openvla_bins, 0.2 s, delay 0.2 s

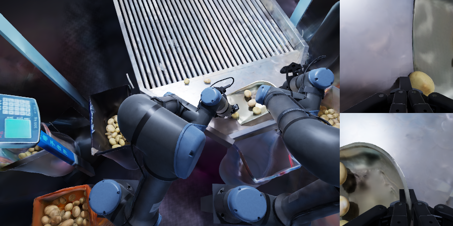R 531 -105 1045, -2 6 100, 98 -17 3, 7. L 308 10 1082, 49 25 84, 85 -37 -38, 1. Camera 1014, 0 -40 -92

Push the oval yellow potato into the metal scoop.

122 129 125 128 124 130 0 135 126 126 128 128 128 0
